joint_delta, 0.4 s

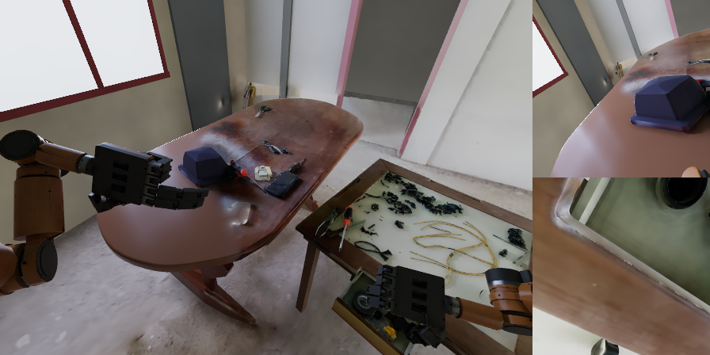R joints 109 -38 13 69 -143 -63 -14, 427 -360 -9, 25 3 -97, -76 -61 -22, 35, tips -95 -78 145, -95 -114 150, -69 -128 147, -37 -90 42, -19 -109 35. L joints -111 -68 -134 95 -97 -118 -51, 630 314 305, 85 0 -53, 16 -95 27, 151, tips -94 46 167, -183 208 115, -160 232 110, -37 91 42, -19 109 35. Torso joints 500. Base. Camera 91 -2 739, 80 0 -60, 2 -100 1

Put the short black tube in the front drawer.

R496589534638516561492540t500505505i482477505m482474506r500500500l500500500 Lt500500500i500500501m500500500r500500500 B500500500
